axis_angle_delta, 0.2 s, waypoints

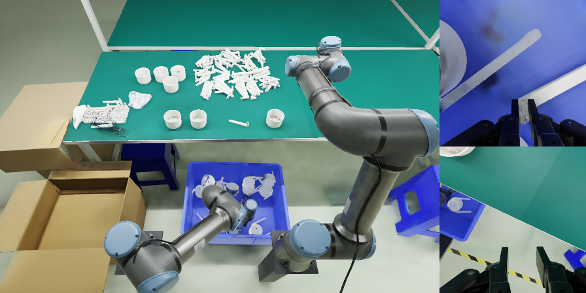R 608 -480 900, -12 -14 -98, 50 -86 6, 31. L 329 -208 36, 0 0 -100, 87 -50 0, 11. Camera -199 -3 1726, 57 -1 -82, -1 -100 1

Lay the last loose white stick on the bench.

right position: 0.0 0.0 0.0; gripper: 3.0
left position: 0.1 -0.1 1.0; rotation: -0.93 -0.35 0.07 0.2; gripper: 0.0
